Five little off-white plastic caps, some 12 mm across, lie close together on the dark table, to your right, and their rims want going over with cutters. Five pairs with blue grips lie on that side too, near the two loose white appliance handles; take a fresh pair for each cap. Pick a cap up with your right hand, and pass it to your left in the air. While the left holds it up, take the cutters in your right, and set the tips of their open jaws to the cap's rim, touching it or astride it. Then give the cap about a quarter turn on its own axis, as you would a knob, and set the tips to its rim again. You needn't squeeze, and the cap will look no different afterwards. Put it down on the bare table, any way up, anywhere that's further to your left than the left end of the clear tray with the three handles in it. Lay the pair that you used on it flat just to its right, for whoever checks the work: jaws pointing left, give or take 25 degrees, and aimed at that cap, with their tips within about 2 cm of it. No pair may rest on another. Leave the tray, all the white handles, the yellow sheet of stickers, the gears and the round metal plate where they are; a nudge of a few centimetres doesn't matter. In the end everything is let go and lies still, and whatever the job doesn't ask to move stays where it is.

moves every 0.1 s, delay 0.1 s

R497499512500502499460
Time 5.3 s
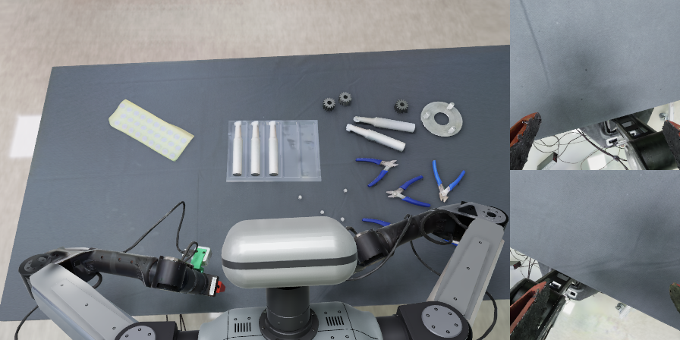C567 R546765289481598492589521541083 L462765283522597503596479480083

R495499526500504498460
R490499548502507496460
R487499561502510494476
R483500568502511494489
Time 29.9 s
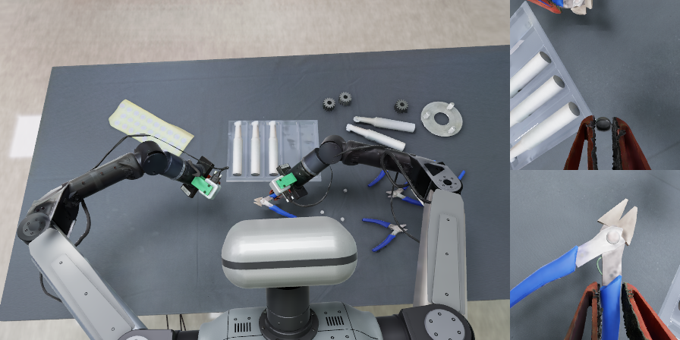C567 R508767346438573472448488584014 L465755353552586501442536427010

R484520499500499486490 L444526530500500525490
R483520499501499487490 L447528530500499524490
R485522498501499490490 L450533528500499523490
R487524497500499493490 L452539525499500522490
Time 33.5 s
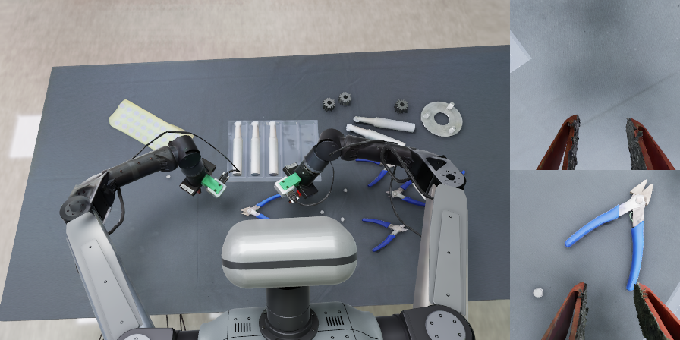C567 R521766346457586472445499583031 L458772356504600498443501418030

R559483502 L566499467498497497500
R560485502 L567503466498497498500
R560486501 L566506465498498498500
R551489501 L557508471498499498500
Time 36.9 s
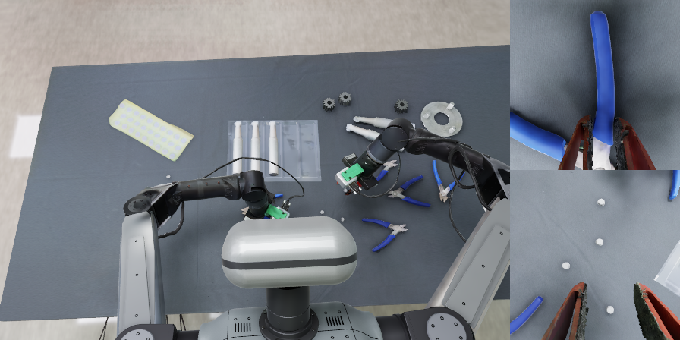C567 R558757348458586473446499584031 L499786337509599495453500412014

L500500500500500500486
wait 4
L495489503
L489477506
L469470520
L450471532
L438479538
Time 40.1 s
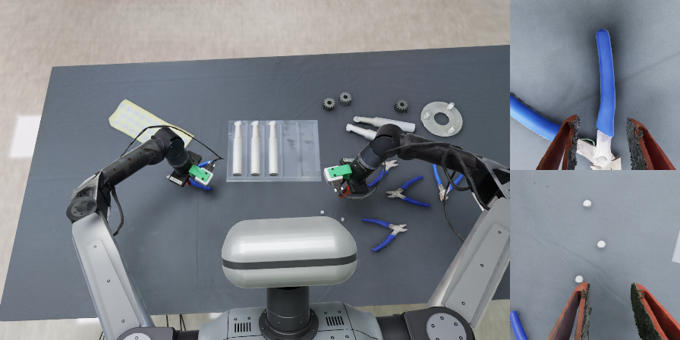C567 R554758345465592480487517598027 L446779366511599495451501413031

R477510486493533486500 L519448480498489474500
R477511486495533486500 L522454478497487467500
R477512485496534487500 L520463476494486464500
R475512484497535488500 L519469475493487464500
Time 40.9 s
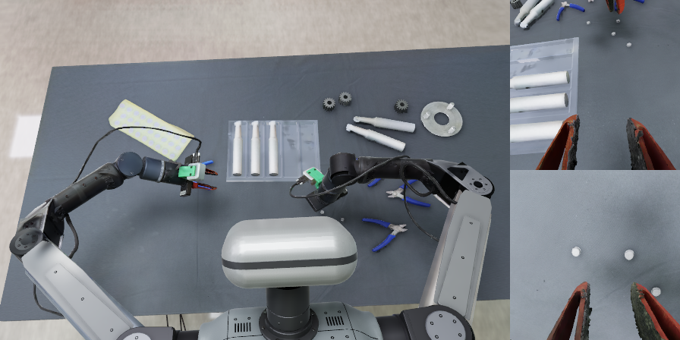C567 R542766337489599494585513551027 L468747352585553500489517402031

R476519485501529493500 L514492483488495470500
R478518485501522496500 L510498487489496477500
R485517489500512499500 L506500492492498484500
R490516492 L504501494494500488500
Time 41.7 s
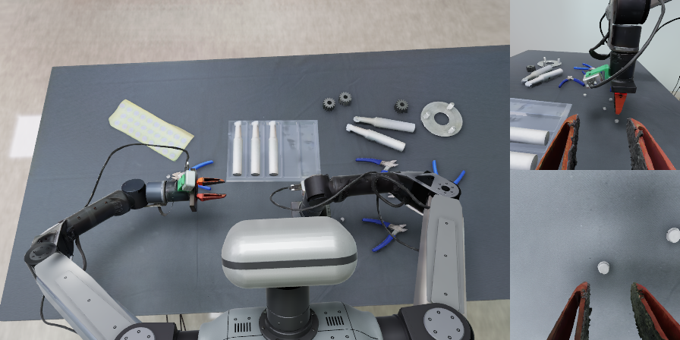C567 R533777331499600499600501503027 L474742344600501504504500400031

R498501500
hold
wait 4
R499509500
R499518500501500499500
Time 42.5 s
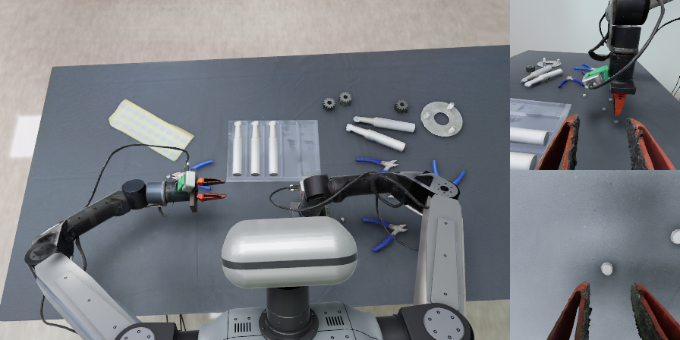C567 R532778331498600500600502503027 L474742344600501504504500400031

R499521498
R499520496
R500514498
R500509498
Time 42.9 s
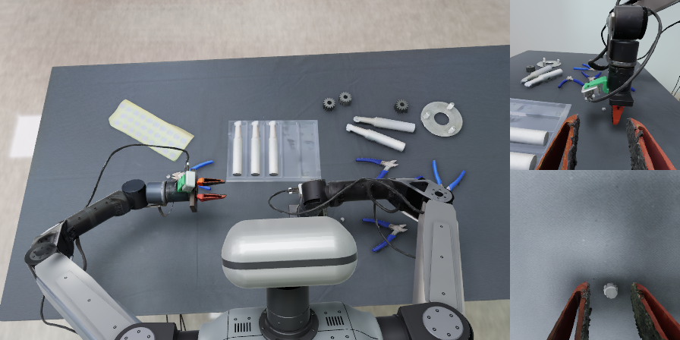C567 R532785331499600501600501503027 L474742344600501504504500400031

R500504499
hold
hold
hold
R500501499500500499473
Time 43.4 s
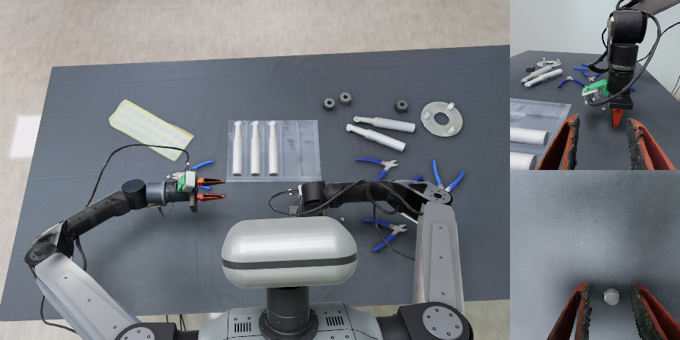C567 R532786331499600500600501503027 L474742344600501504504500400031

R500501499500500499473
R499501499500500500487
R500501499499500500492
R500501499499500500492
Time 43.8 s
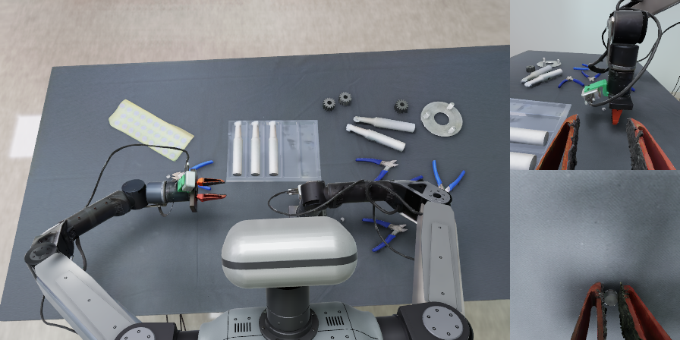C567 R532786331500600501600500503009 L474742344600501504504500400031

R500500499500500500492
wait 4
R498487500500500503492 L504500500500500500491
R497474501500500505492 L507500500500500500491
R489455510501500519492 L513500500500500500494
R483441521502501533492 L517501500
R486442527503502537492 L520501499
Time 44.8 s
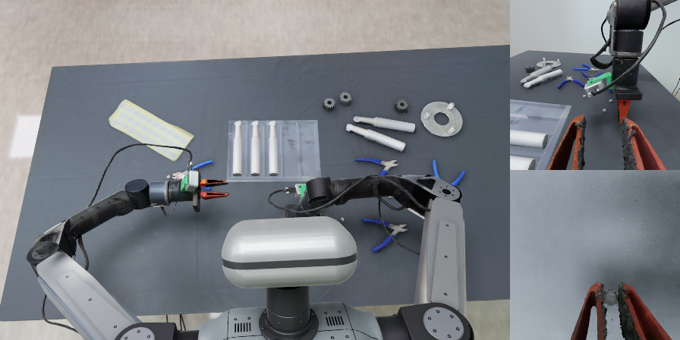C567 R525776329478598496597522504009 L477742344600501504504500400022

R488449528503503537492 L520501499
R486456524502503538492 L520500499
R485461523500503538492 L519500499
R488471522499504534492 L519500499
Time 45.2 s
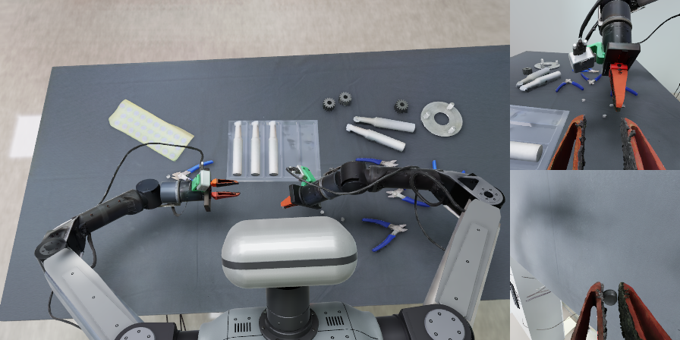C567 R514755336428569495569572505009 L485742344600501504504500400022

R487477519499504531492 L519500500
R489484514499503525492 L520500499
R491488511498502520492 L520501499
R491489509498501518492 L520501499
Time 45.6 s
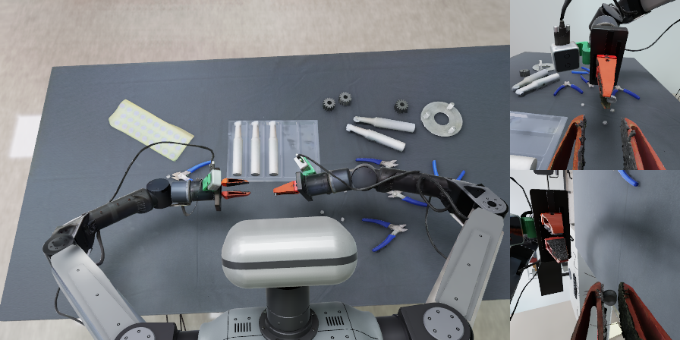C567 R509747341407536497536593503009 L491742345600501504504500400022

R490489508498501517492 L520500499
R492491506498500516492 L517500499
R493493504498500514492 L513500499
R495495503498500511492 L509500499
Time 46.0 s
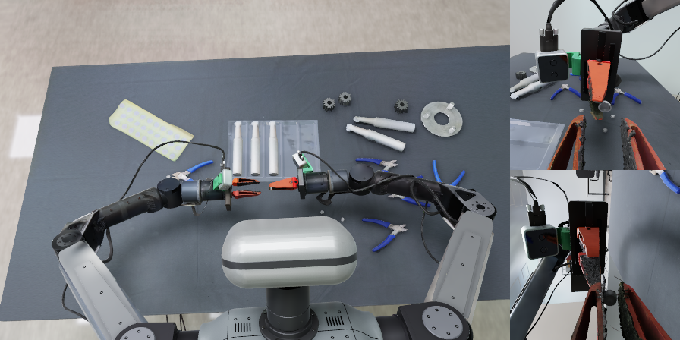C567 R505743344401510497510599501009 L498742345600501504504500400022

R497495501499499509492 L507500500
R498496501500499505492 L504501500
R499497502
R499495502
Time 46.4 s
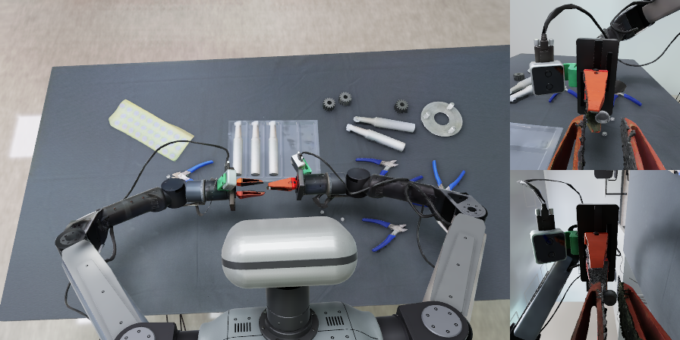C567 R504743344400500497501600499009 L501742344600500503503500400022

R500494502
R500494502
R500495502
R500496501
R500497501
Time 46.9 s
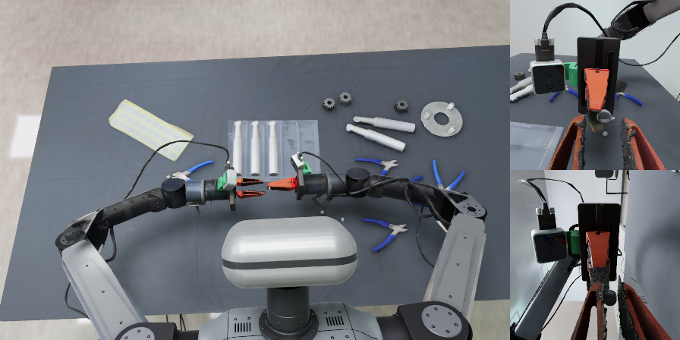C567 R504743344400500497500600499009 L501742345600501504504500400022

R500498501
hold
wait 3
L504500500
L509500500
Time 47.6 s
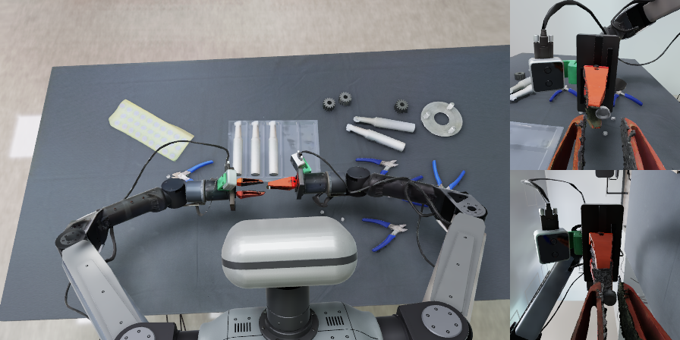C567 R504742345400500497500600499009 L501742345600501504504500400022

L509499499
L508499499
L505499499
L504500500
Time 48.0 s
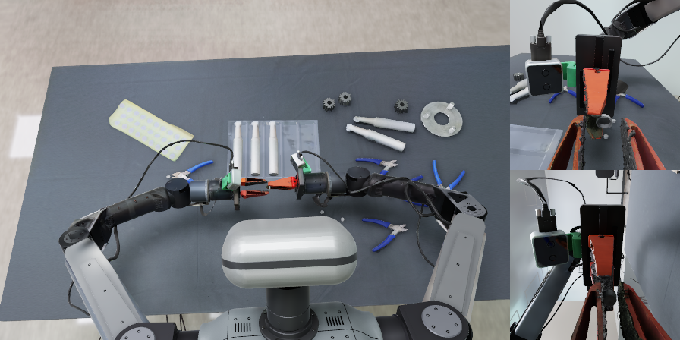C567 R504742345400500497500600499009 L503742345600501504504500400022

L502500500
hold
hold
hold
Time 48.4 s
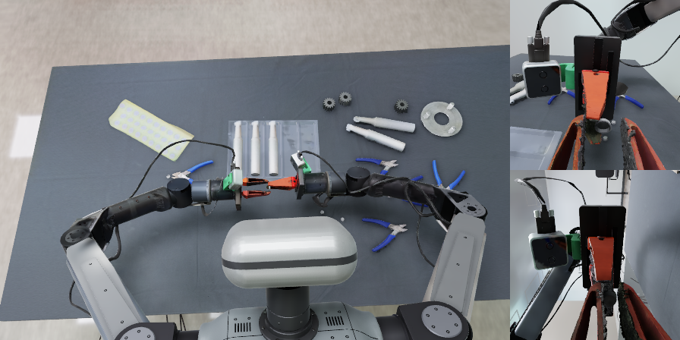C567 R504742345400500497500600499009 L504742345600501504504500400022

L500500500501500500477
L500500500500500500477
L500500500500500500490
L500500500500500500490
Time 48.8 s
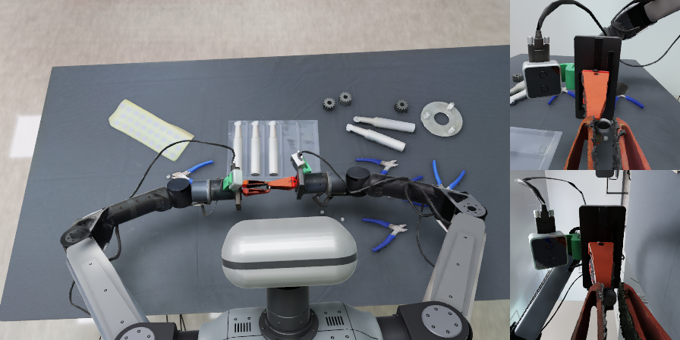C567 R504742345400500497500600499009 L504742345600501504504500400010

L500500500500500500490
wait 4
R500500500500500500524
R500500500500500500524
R500500500500500500517
hold
hold
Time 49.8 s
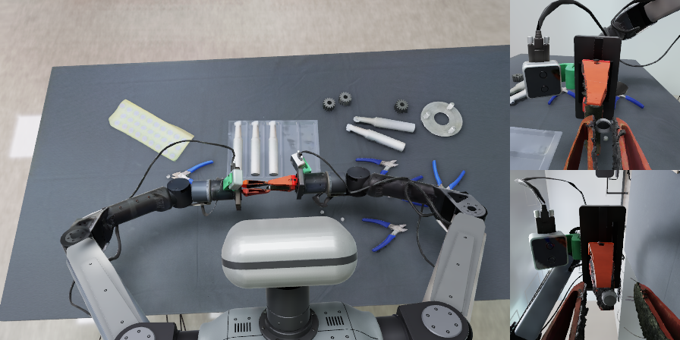C567 R504742345400500497500600499031 L504742345600501504504500400010

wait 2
R513501499500501498500
R527502497499501497500
R547506492495503487500
R559511489491506477500
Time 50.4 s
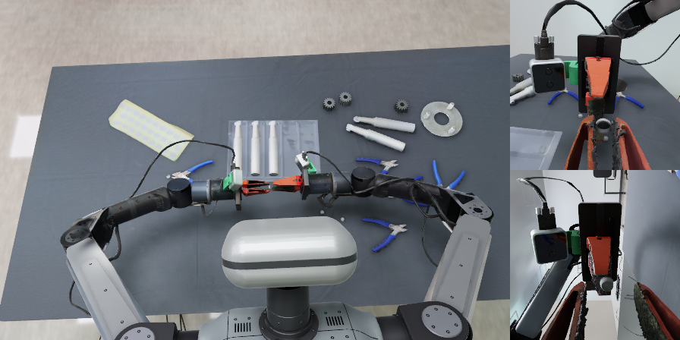C567 R510743343400504497505600496031 L504742345600501504504500400010

R559508490494507475500 L497500500496500503490
R554507492496508477500 L494501500492500506490
R549507491496508478500 L491499500489499510490
R548507489495508478500 L489499502486498513490
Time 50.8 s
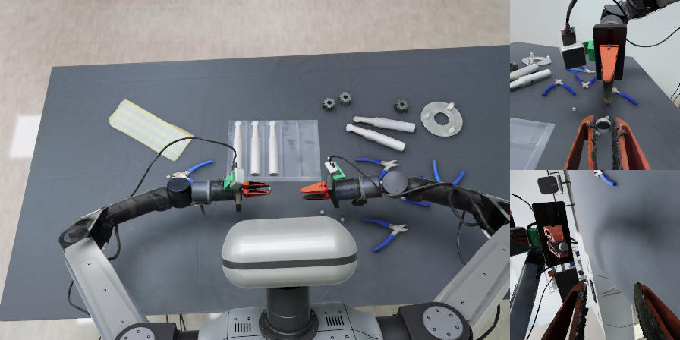C567 R529748339407537503536591482031 L504744344600507503504489401010

R554510486495510474500 L489498502487498513490
R559512483494512471500 L491499502488497512490
R564513481494514468500 L493499501488496512490
R566515480493516466500 L494499500489496512490
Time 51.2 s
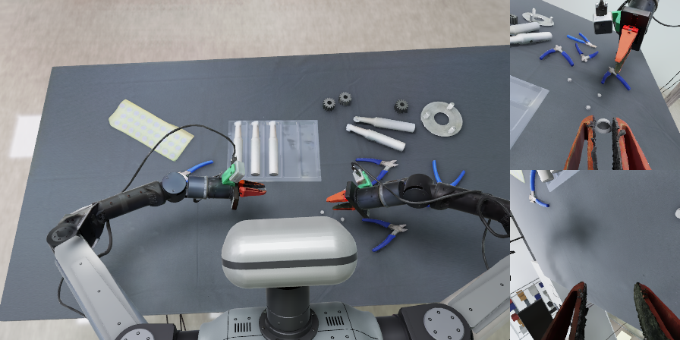C567 R550754334430570509564569465031 L501745344597525503511467406010

R565517479495518465500 L494499501490496511490
R562519478496519465500 L494499501489496511490
R559522476497519465500 L494500499488495513490
R556526475498519465500 L495501499487494514490
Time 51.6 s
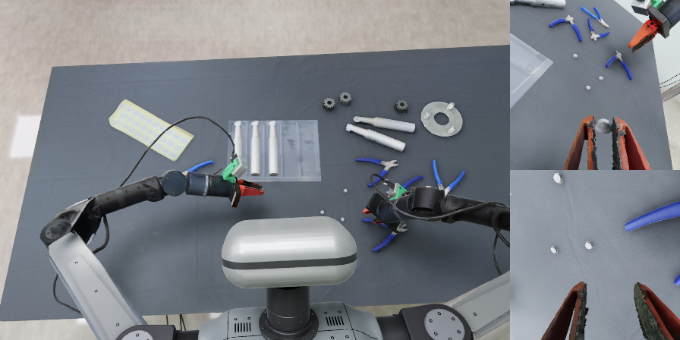C567 R578762327478596517576528441031 L499746344591541503525451417010

R542529477499515473500 L496501498490494512490
R525529481499510482500 L497501498492495510490
R513525486499505491500 L499501497494497507490
R504521491499501497500 L500500499497498505490
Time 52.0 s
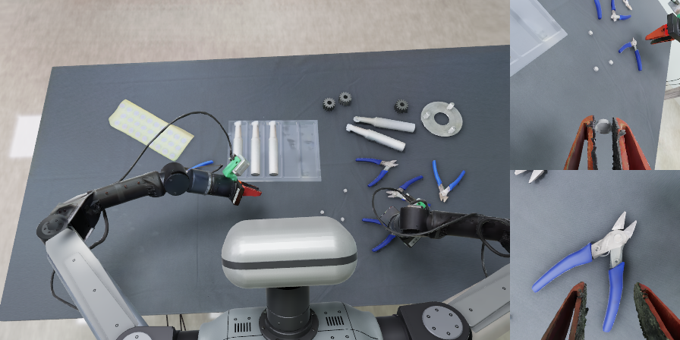C567 R595771322516597519567503426031 L497747343584554503539442428010

R502513495
R500506497
R499502499
hold
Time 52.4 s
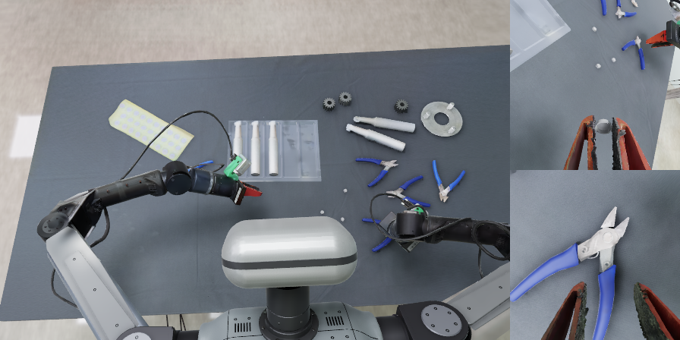C567 R596776319519597518567501426031 L497747343582557503543442431010

hold
hold
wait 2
R500509500
R500518500500499499500
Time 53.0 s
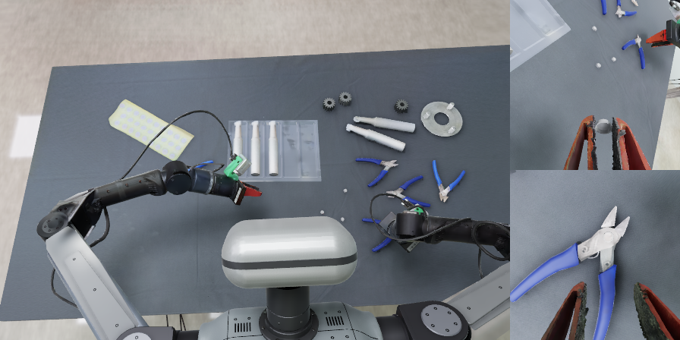C567 R596777319518597518567501425031 L497747343582557503543442431010

R500522498
R498522497
R499515498
R499509498
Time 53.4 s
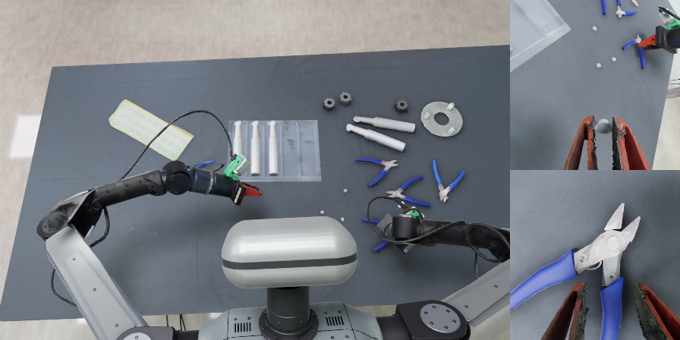C567 R596784320519596518567501425031 L497747343582557503543442431010

R499504499
R500502499
hold
hold
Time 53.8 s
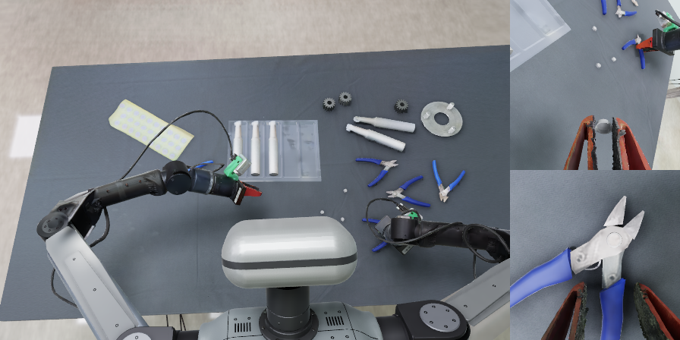C567 R596786319519597518567501425031 L497747343582557503543442431010

hold
R500500500500499500468
R500500500500500500468
R500500500500500500483
R500500500500500500485
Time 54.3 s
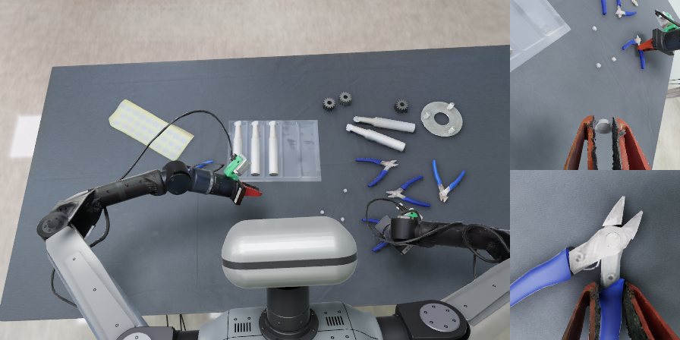C567 R596786319519597518567501426016 L497747343582557503543442431010

R501499500500500500485
R500500500500500500485
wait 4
R499485501
R498470501500500501490
R485450509500498505490
R476438516500496507490
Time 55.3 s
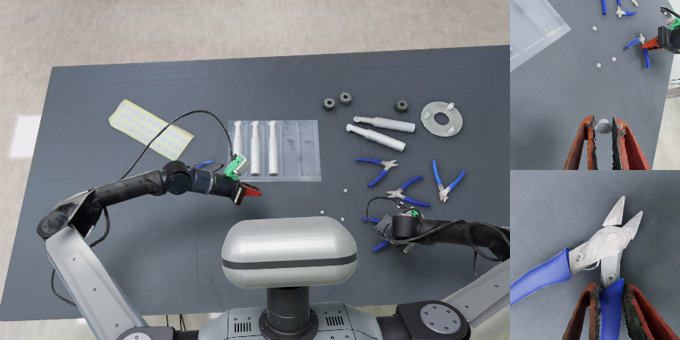C567 R594779318517597515568500426016 L497747343582557503543442431010

R465445524499475506490
R460458527496455505490
R456473524496449508490
R459481524498450510490
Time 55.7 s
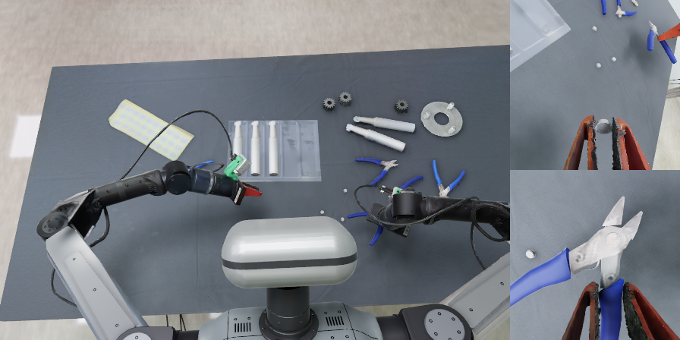C567 R581762324503599512593502463016 L497747343582557503543442431010

R463487520500451511490
R464490519502451513490
R464493518505452515490
R465495517508454515490
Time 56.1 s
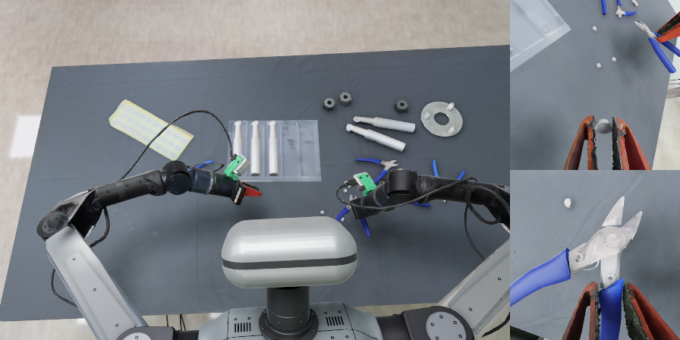C567 R567758329482598505594516529016 L497747343582557503543442431010

R464497515511454516490
R463499515512455517490
R463501515515456518490
R462502514517457518490
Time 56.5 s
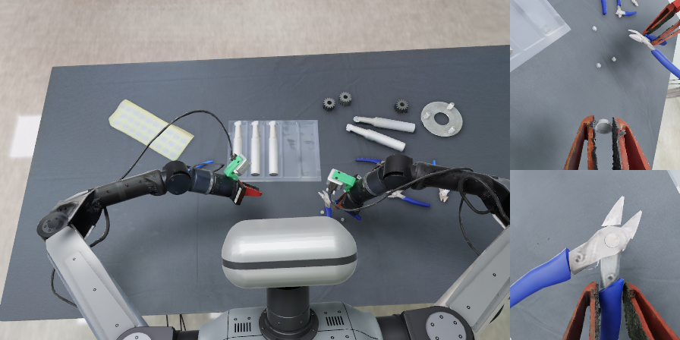C567 R551756336454589498538522590016 L497747343582557503543442431010

R460503513520459519490
R456504513522460521490
R451505514523463521490
R446506515524466521490
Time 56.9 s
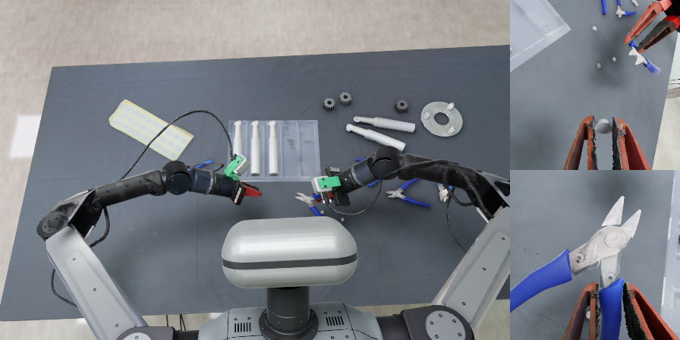C567 R538756341436577490480496598016 L497747343582557503543442431010

R446504512513481513490
R449503509501495504490
R459499504
R470496502
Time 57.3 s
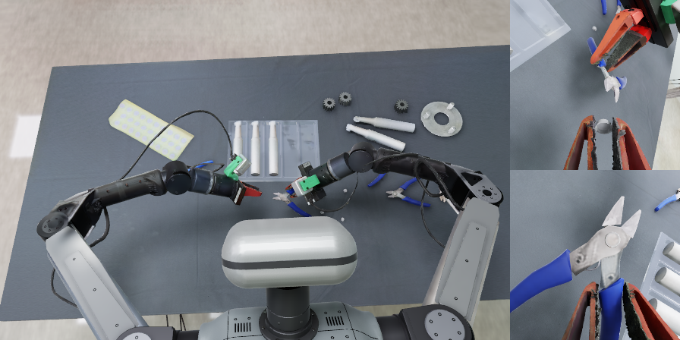C567 R518758346427566484456472585016 L497747343582557503543442431010

R484496501
R493497501
R498498501
R498498501
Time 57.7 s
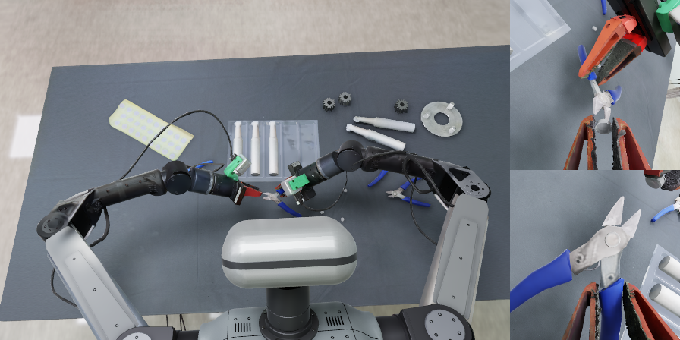C567 R512758346426566483455471585016 L497747343582557503543442431010

R498498501
R499498500
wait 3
R497496501
R495493502
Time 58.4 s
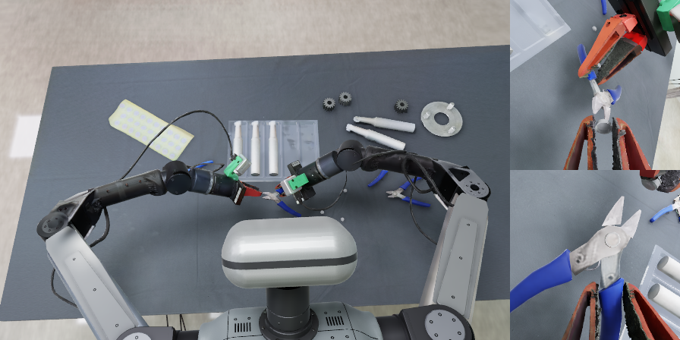C567 R512757347426566484456471585016 L497747343582557503543442431010

R494492501
R495493500
R496496500
R497498499
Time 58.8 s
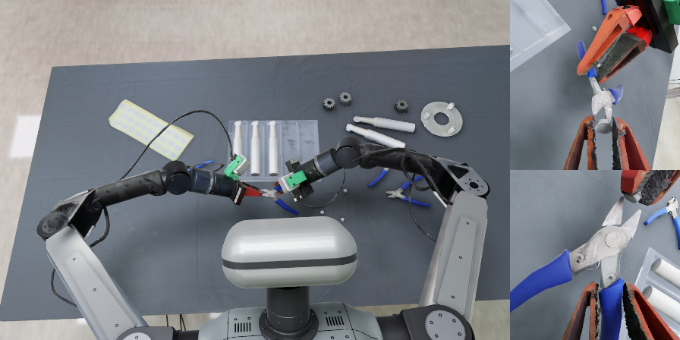C567 R511755348426566484456471585016 L497747343582557503543442431010

R497499498
R498499498
R498499498
R498499498
